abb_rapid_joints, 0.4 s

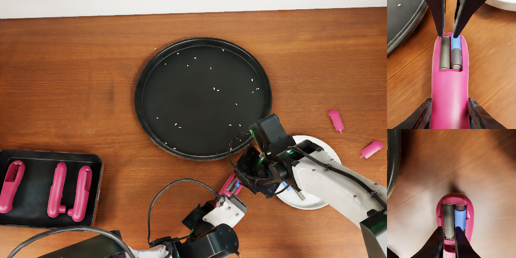R joints 28 95 48 -28 -20 69, 253 -47 48, 6 42 -90, -60 -71 -37, 11. L joints -67 92 17 29 -33 -9, 193 4 34, 70 -34 -62, -60 -76 -25, 31. Camera 29 37 925, 37 3 -93, 0 -100 -3
T_ROB_R: MoveAbsJ [28.1,95.3,48.3,-28.2,-19.8,69.3], vmax, fine, tool0;
T_ROB_R: g_MoveTo 10.5;
T_ROB_L: MoveAbsJ [-67.2,92.4,17.0,29.1,-32.6,-9.0], vmax, fine, tool0;
T_ROB_L: g_MoveTo 30.7;

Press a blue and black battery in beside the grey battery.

T_ROB_R: MoveAbsJ [28.1,95.7,48.8,-29.1,-20.7,69.6], vmax, fine, tool0;
T_ROB_R: g_MoveTo 10.2;
T_ROB_L: g_MoveTo 18.0;
